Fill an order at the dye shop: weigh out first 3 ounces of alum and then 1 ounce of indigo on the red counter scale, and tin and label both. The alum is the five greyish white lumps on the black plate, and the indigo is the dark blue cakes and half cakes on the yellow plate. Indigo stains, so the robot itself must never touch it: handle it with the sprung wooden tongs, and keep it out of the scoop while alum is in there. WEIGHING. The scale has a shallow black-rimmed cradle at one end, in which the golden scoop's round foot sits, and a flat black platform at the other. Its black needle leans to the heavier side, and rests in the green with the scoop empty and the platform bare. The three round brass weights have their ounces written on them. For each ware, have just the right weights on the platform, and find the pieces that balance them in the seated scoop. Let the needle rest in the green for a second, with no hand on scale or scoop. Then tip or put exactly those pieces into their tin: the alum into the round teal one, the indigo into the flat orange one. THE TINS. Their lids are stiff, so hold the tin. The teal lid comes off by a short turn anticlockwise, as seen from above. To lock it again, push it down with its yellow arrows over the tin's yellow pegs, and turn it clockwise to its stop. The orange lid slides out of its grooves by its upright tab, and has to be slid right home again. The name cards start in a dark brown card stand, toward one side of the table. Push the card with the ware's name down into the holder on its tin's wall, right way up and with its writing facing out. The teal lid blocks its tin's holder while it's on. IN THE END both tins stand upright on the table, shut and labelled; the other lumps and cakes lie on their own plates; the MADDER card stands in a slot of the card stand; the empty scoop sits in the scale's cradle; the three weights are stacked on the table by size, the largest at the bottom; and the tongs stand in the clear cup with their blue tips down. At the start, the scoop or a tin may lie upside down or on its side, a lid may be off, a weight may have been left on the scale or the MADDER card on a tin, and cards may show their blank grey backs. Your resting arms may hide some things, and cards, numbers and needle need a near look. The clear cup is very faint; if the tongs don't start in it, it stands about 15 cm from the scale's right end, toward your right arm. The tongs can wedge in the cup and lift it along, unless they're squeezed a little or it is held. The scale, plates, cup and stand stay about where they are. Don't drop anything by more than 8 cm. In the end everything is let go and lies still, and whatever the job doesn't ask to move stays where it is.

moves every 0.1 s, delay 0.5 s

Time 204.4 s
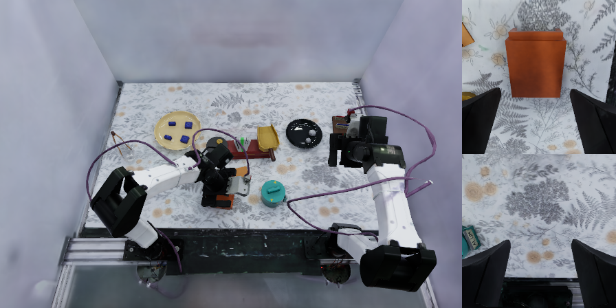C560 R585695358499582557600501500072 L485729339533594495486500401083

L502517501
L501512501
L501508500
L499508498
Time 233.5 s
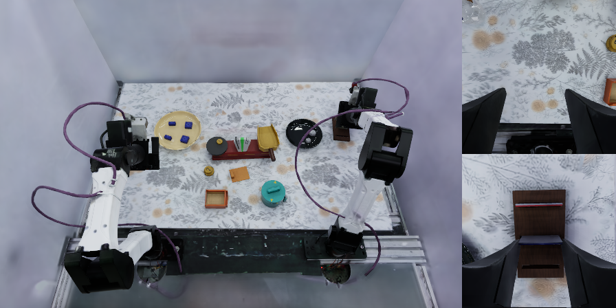C560 R612731421508578562599500487049 L426695356499582557600500501070

R501496504
R501499503
R501500503
R501500502
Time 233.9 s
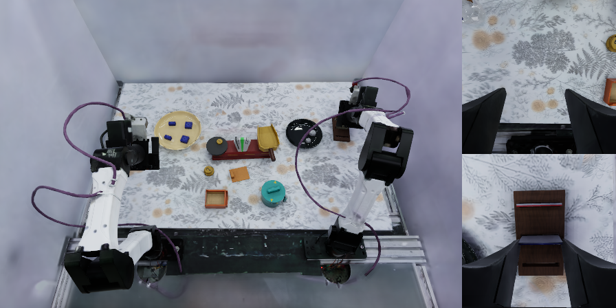C560 R612729421508578562599500487049 L426695356499582557600500501070

R501500502
R501500502
R500500502
R500500502
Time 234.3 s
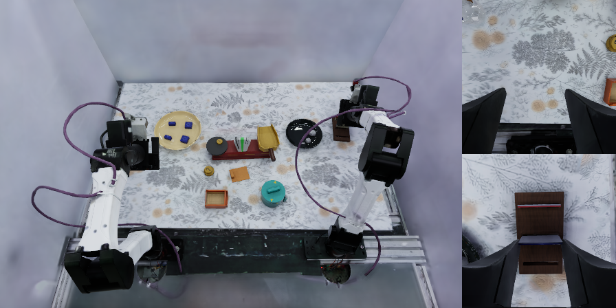C560 R612728421508578563599500487049 L426695356499582557600500501070

hold
hold
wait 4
R497483504502499500490
R495465508505497499490
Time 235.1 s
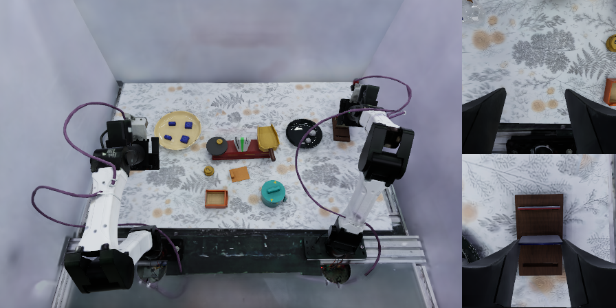C560 R612728422508577563599500487049 L426695356499582557600500501070

R475466490503490499490
R455475469499483500490
R436482453496476500490
R425493446493472501490
R426499447493470501490
R430501446492471500490
R432501445492471500490
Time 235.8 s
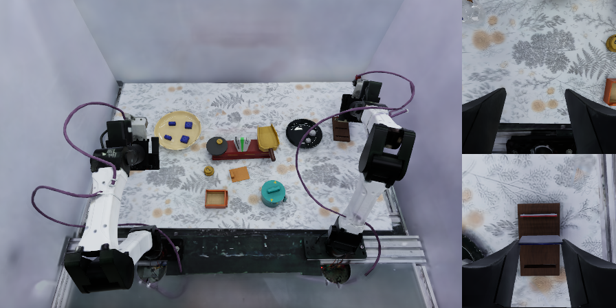C560 R610718422508573568599499490049 L426695356499582557600500501070

R432499445493470499490
R431500444493470500490
R432502443492470499490
R434504442491471499490
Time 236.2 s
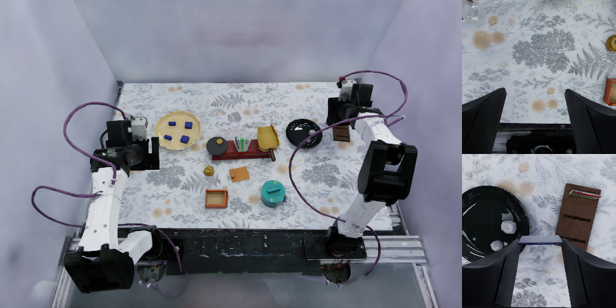C560 R590711410491572568599499515049 L426695356499582557600500501070

R435505442491471499490
R436508440491471498490
R437509440491471498490
R437505443493471498490
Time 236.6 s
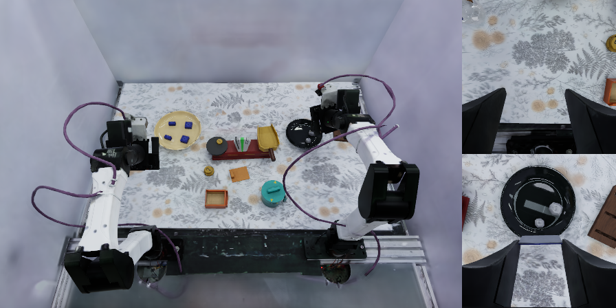C560 R569704397474571565592497540049 L426695356499582557600500501070

R437501447494472498490
R438502448494472498490
R438503449495472498490
R438504450495472498490
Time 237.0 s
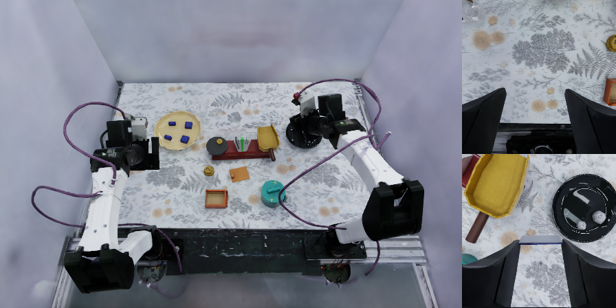C560 R549698384458571556577496563049 L426695356499582557600500501070

R438507451496472497490
R438509451496472497490
R438514452495472496490
R440521453495473495490
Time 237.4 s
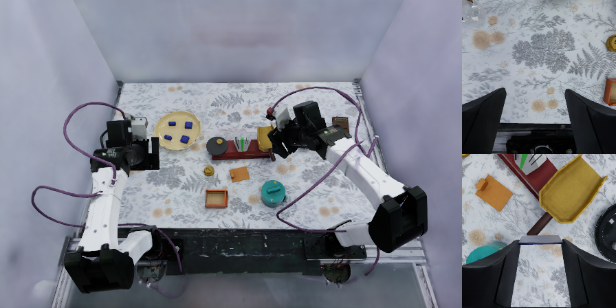C560 R529696369445572541557497582049 L426695356499582557600500501070

R440524454496473496490
R452546458496477495490
R463565463496480494490
R476570475497485495490
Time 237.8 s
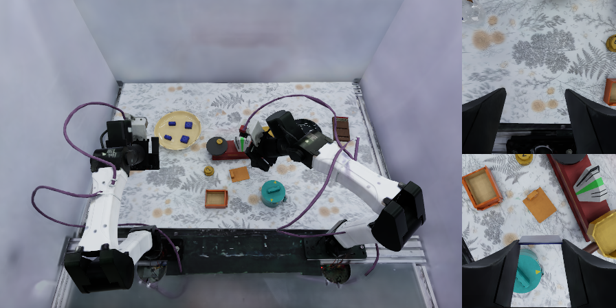C560 R509695355435572525533497594049 L426695356499582557600500501070

R487572482497489495490
R494556489497492497490
R495540492499494499490
R497526493499495500490
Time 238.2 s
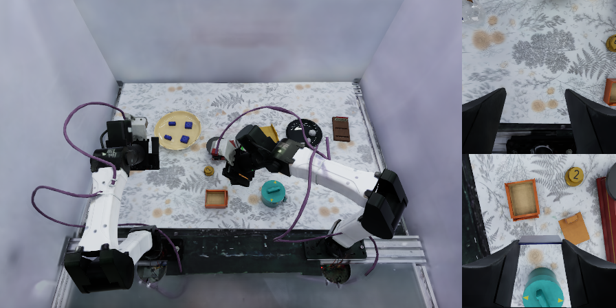C560 R492702342433574508510498599049 L426695356499582557600500501070

R499521492498495499490
R502521490497495497490
R505522489497495496490
R506523488496495496490
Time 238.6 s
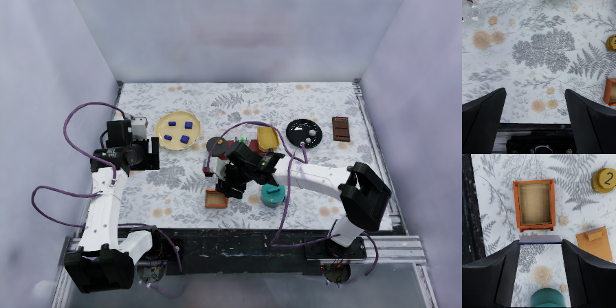C560 R489717340436576504505499600049 L426695356499582557600500501070

R506523488496495495490
R506521489496496495490
R504514492498497497490
R503505495
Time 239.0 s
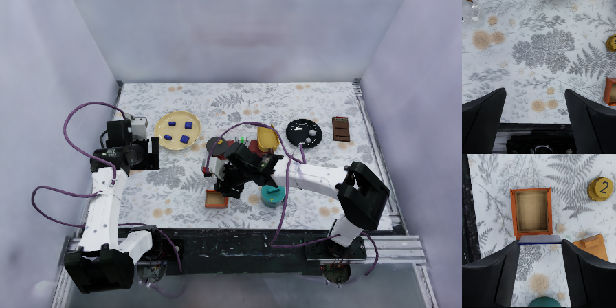C560 R487716340433574505505498600049 L426695356499582557600500501070

R502500498
R500497501
R499496501
R499496501
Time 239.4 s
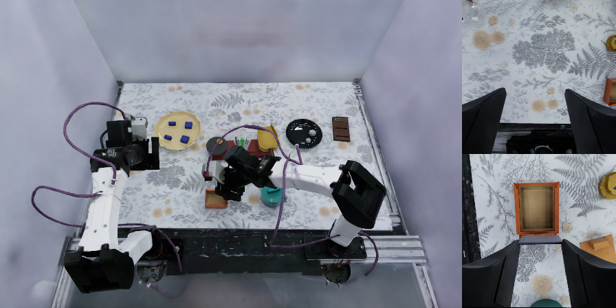C560 R489722338436577500501501600049 L426695356499582557600500501070

R499496501
R499496501
R499496501
R499496501
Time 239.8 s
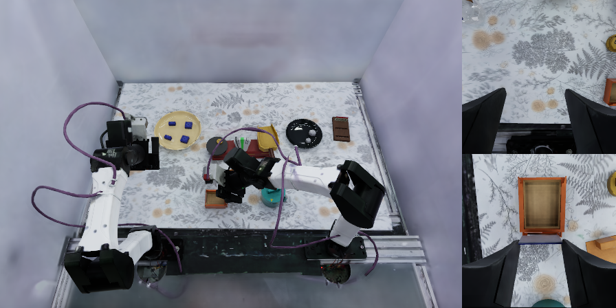C560 R489723337436577499500501600049 L426695356499582557600500501070

R499497501
R499497501
R499497501
R499497501
R500497501
R500498501
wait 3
R498499502
R496498504
R498502503501501498490
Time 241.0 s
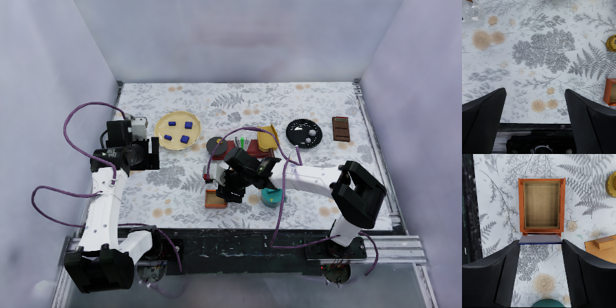C560 R489722337436577499500501600049 L426695356499582557600500501070

R500506502500501497490
R500506502500501497490
R500506502500501497490
R500506502500501497490
R500506502500501497490
R500506502
R500506502
R500506501
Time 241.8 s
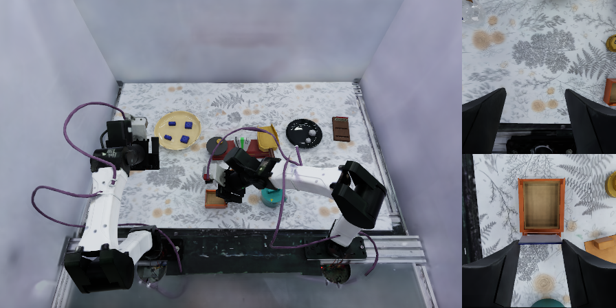C560 R489722337436577500500500600049 L426695356499582557600500501070

R500505501
R500502500
hold
hold
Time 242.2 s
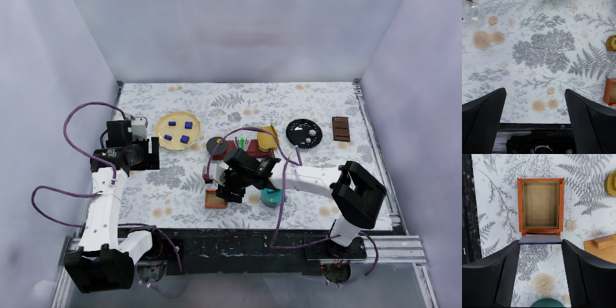C560 R489722337436577501500499600049 L426695356499582557600500501070

hold
hold
hold
R500503500
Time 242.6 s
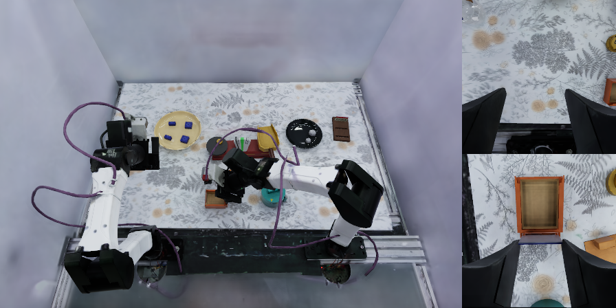C560 R489724338438578501501500600049 L426695356499582557600500501070

R500506500
R500509500
R500511500
R500512500
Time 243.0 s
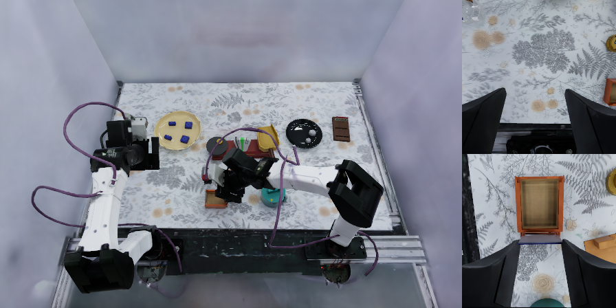C560 R489724338438579501501500600049 L426695356499582557600500501070

R500513500
R501515499
R503516498
R504518497
R505520497
R506520496
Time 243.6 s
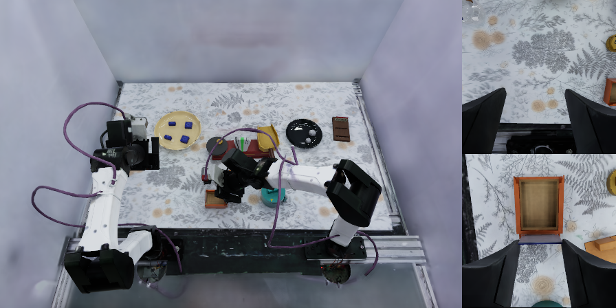C560 R488725338438578501501500600049 L426695356499582557600500501070

R508520495498500497490
R500500500500500500490
R500500500
hold
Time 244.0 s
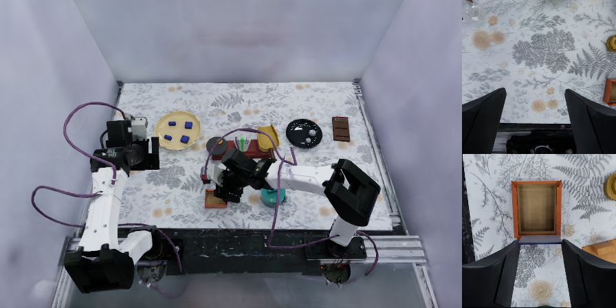C560 R487725339436577502501498600049 L426695356499582557600500501070

hold
hold
hold
R497493502501500502490
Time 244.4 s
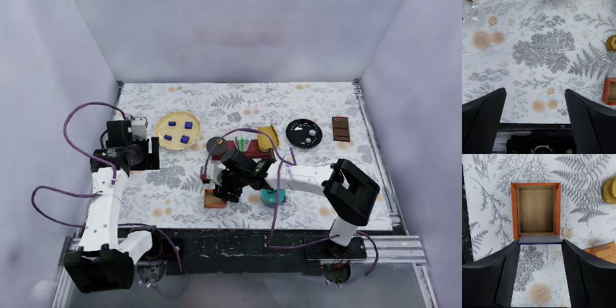C560 R486725339435576502501498600049 L426695356499582557600500501070

R494486504502500503490
R497489502501500501490
R502494499500500500490
R505499498
R505501497
R504500498
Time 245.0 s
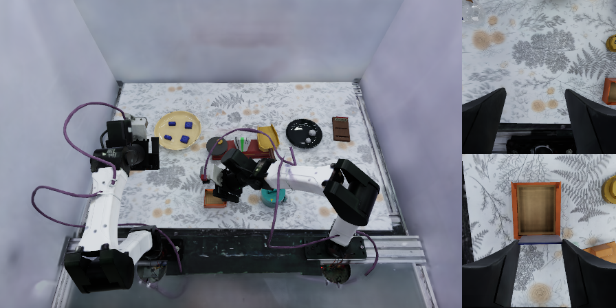C560 R486725339435576502501498600049 L426695356499582557600500501070

R504500498
R503499498
R503500498
R503500498
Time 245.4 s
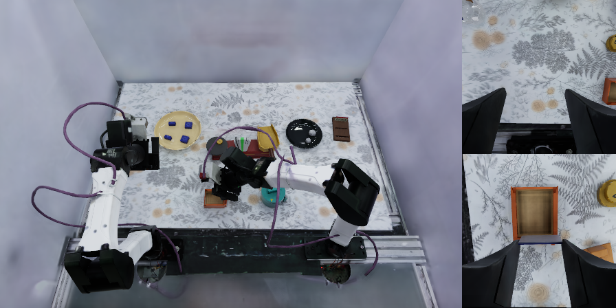C560 R486723340435576502501498600049 L426695356499582557600500501070

R503500498
R503500498
R503500499
R503499499
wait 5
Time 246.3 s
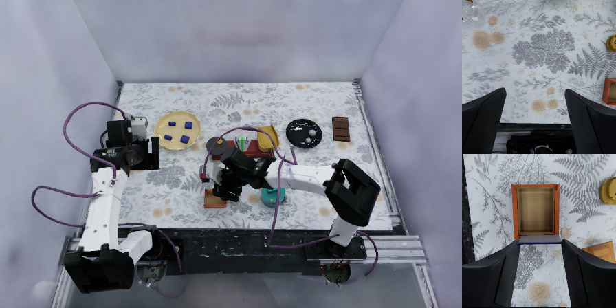C560 R486723339435576502501498600049 L426695356499582557600500501070

R501501501
R503501502499501500490
R504501501
R505500500498501500490
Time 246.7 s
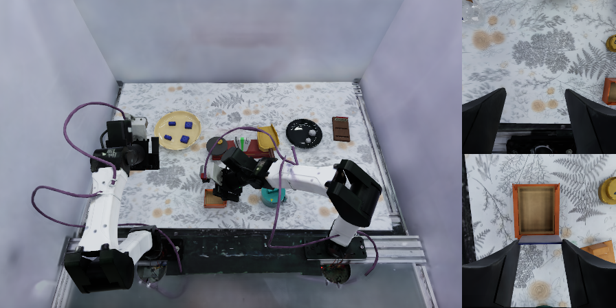C560 R487723339435576502501498600049 L426695356499582557600500501070

R504500498498500500490
R503501498497500499490
R503501498
R502502499
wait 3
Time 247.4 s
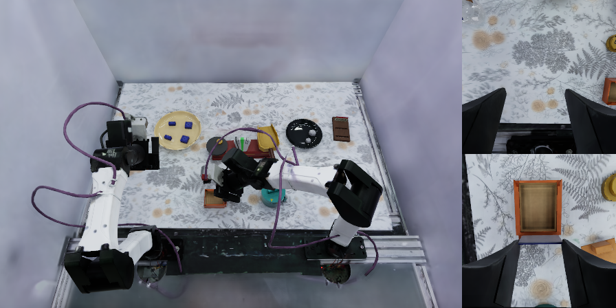C560 R488724338436577502501498600049 L426695356499582557600500501070

hold
hold
hold
R499502500
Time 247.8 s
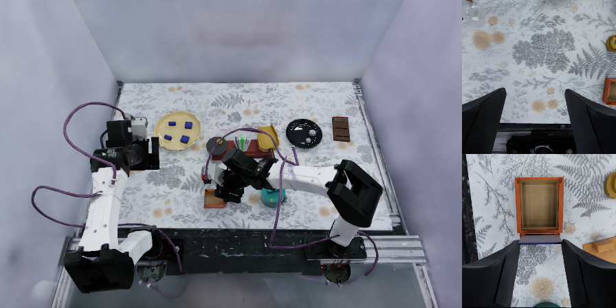C560 R488724338437577501501499600049 L426695356499582557600500501070

R498505500
R498508500
R498511500
R498512500
R498515500
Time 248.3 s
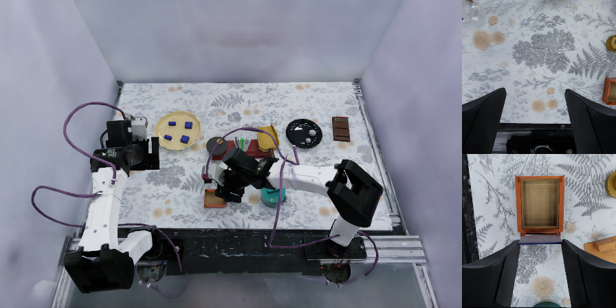C560 R489724338437577500501501600049 L426695356499582557600500501070

R499517500
R499517500
R498516500
R499516500
R498514500
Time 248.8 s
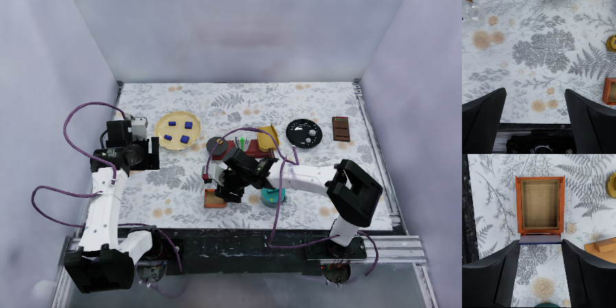C560 R488725338436577500501501600049 L426695356499582557600500501070

R499511500
R498509500
R498508500
R499508500
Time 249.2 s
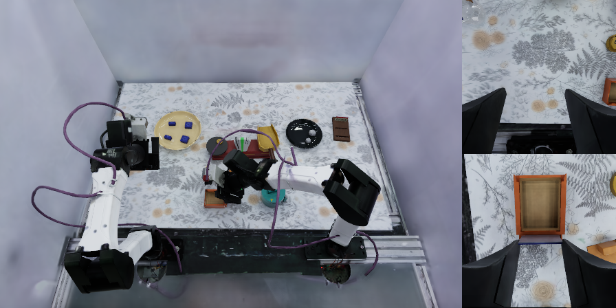C560 R488727338437577500501501600049 L426695356499582557600500501070

R499508500
R499507500
R499505500
hold
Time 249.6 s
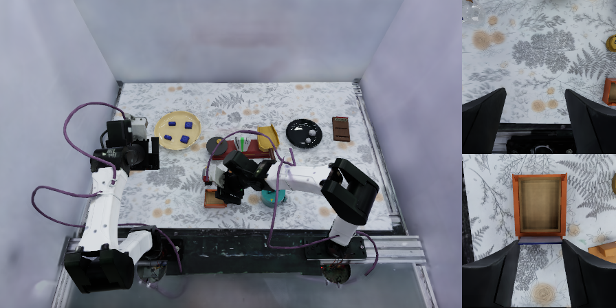C560 R488728338436577500501501600049 L426695356499582557600500501070

hold
hold
hold
R501500500501500500514
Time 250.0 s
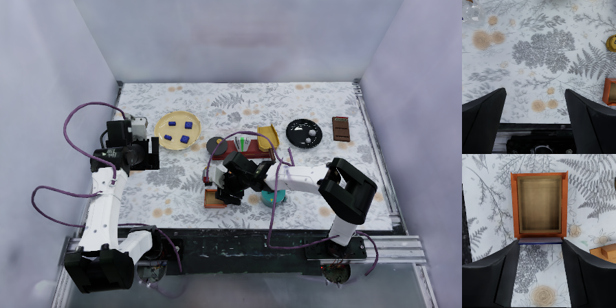C560 R488730338437577499501501600049 L426695356499582557600500501070

R501500500501500500514
R501500500501500500514
hold
R500498501
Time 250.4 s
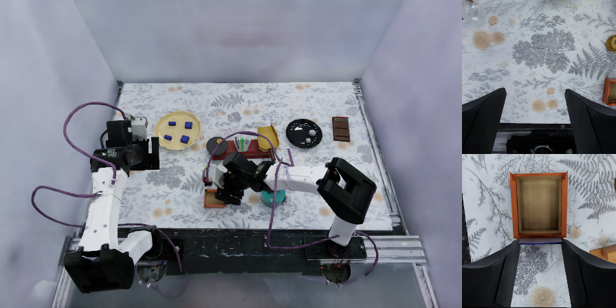C560 R488730338436577500501501600049 L426695356499582557600500501070

R500498501
R500498501
R500498501
R500498501
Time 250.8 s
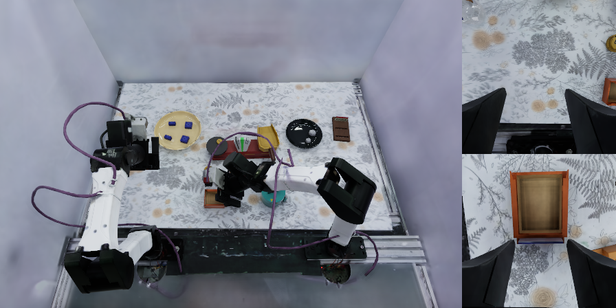C560 R488731338436577500501501600062 L426695356499582557600500501070

R500498501
R500498501
hold
hold
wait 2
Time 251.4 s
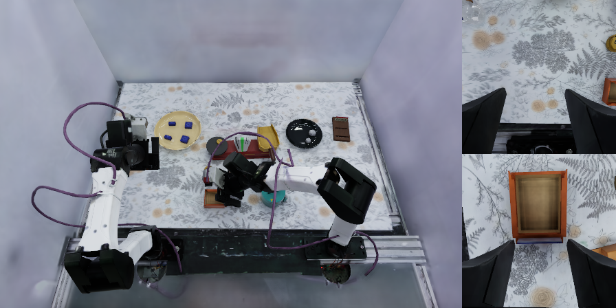C560 R488731338436577500501501600062 L426695356499582557600500501070

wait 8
R495483502501500503500 L493502506501495500500
R489467505503500505500 L485504512503490501500
R494457506502502504500 L469509525506480502500
R498451507502504504500 L455514535508470503500
R528465507499514500500 L445520542509463503495
R557483504495523495500 L441521545510460503495
R576492508493531494500 L440511549514460504492
R583498510492536493500 L439501552518461505495
R579496512492537494500 L448502545516467504495
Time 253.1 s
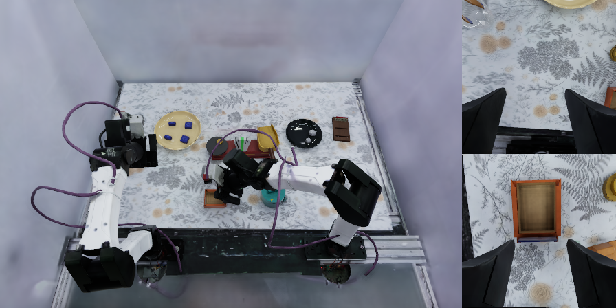C560 R486721339433574503501498600062 L420695361491579560599502513070

R577495512492537494500 L455503538515472504500
R577495511492537494500 L468508524510481503500
R579497509491537494500 L477512513506487502500
R577491510492537496500 L485509505504491501500
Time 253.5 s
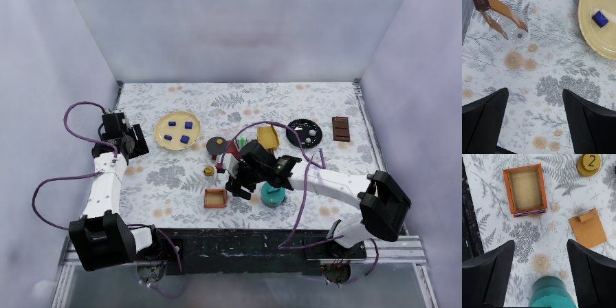C560 R503712342435574517524498597062 L404702373467575558589504546062

R575485512493537497500 L489509501502494501500
R575486511493536497500 L492509498500495500500
R574485511493536497500 L493509497500496500500
R574483511494535497506 L493509496499496500500
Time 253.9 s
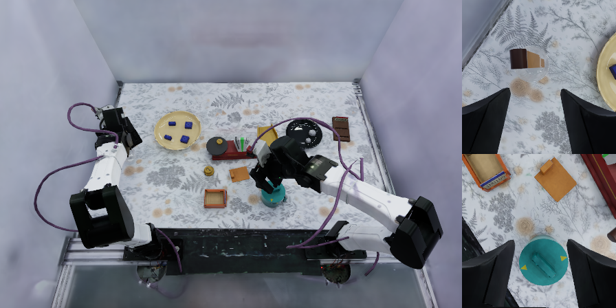C560 R525704348444574537555500583062 L395706381454569556578502562060

R574482510494535497506 L494509496499496500500
R572484509494533497506 L495509496499496500500
R570485509493532498500 L497506497
R561490508494528498500 L498502499
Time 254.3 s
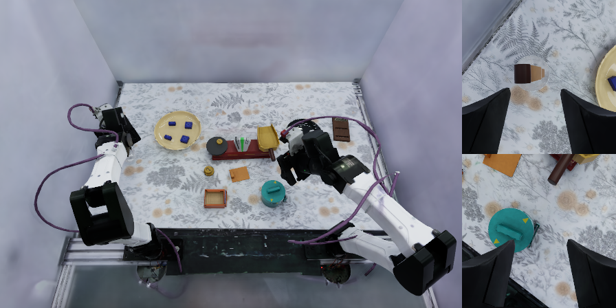C560 R548698353461575553582502557062 L394705382452567556577501564060

R553494508494524499500 L499499500
R534509503493516499500
R522520499491510500500
R510519499493505500500
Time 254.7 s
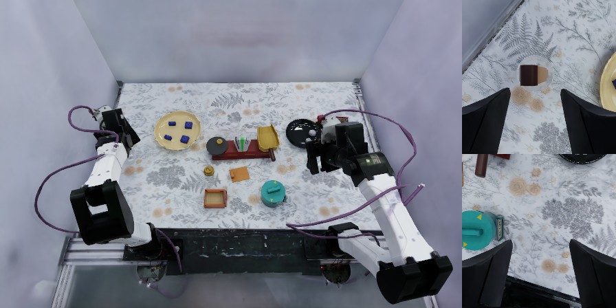C560 R571692357484577562597501524068 L393708381451568554575502566060

R505516498494503500500
R504513500495502500500
R504510501496502500500
R504510501496502500500
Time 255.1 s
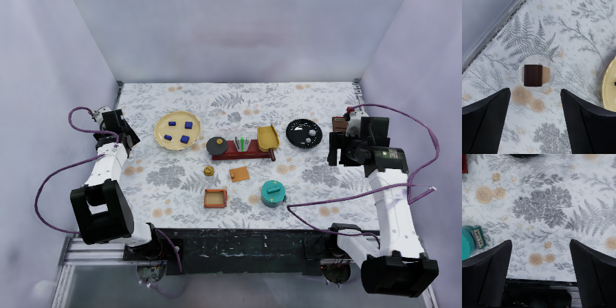C560 R584691359497579561600501503068 L393708381450568554574502567060

R503510501496502500500
R503510501496502500500
R502507500497501500500
R501503500
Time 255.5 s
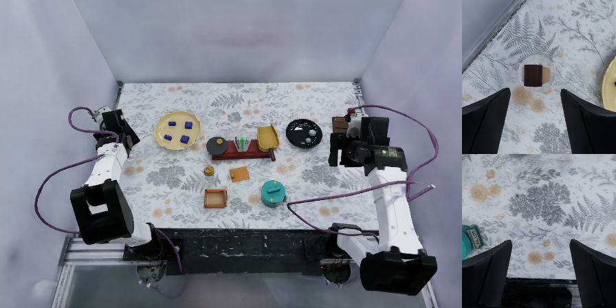C560 R584693358497580559600501503068 L393708381450568554574502567060

hold
hold
hold
L497498505
L494496510502501500500
